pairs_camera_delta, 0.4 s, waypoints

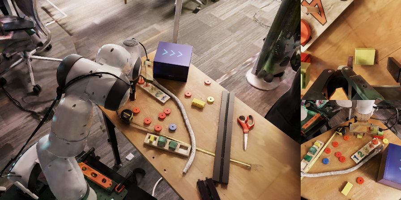R -93 -26 1445, -1 65 76, 3 76 -65, 54. Camera 1135, 0 -63 -78

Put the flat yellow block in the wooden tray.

position x=+1 y=+4 z=+14 rotation rx=+1.0 ry=+0.9 rz=-0.5 grip=+1
